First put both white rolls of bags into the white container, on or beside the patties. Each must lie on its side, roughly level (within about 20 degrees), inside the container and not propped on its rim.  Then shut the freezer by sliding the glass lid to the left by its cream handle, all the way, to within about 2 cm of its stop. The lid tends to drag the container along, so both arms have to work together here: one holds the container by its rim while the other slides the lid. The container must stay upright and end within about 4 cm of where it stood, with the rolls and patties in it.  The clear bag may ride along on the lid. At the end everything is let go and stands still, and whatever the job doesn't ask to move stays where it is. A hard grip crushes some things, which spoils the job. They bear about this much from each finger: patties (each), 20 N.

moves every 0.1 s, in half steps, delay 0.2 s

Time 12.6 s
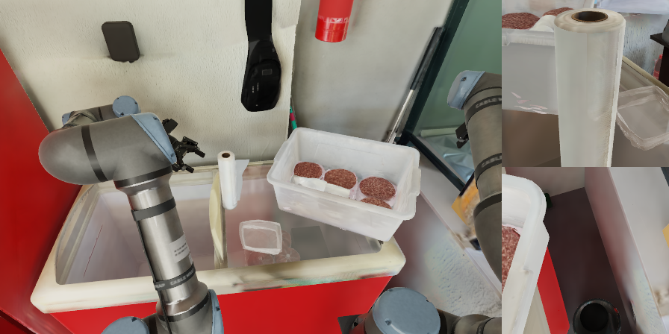C541 R657623407506595530598500482088 L457668442586542471468500405088

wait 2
L512506497
L524512494
L555526485
L582536477
L604544473
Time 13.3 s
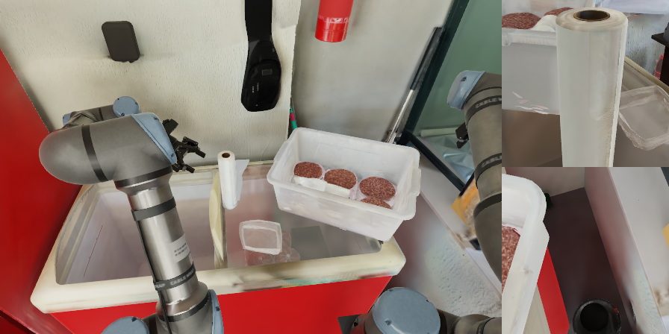C541 R657623407506595530598500482088 L458668442586542471469500405088

L616552467
L610550469
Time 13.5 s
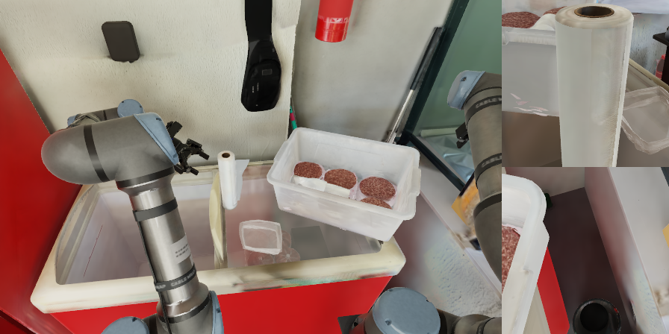C541 R657623407506595530598500482088 L462670441586542471468500405088

L602546468
L580534475
